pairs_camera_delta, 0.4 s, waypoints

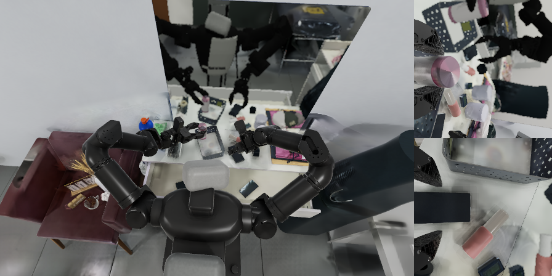R 177 79 1258, -13 25 96, 93 -29 21, 73. L -23 -56 1221, 77 -28 58, 58 68 -45, 46. Camera 1129, 1 -55 -84

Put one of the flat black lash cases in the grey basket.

R: position x=+0 y=+0 z=+0 grip=+1 | L: position x=-86 y=-10 z=-128 rotation rx=+0.4 ry=+0.1 rz=-0.3 grip=-11
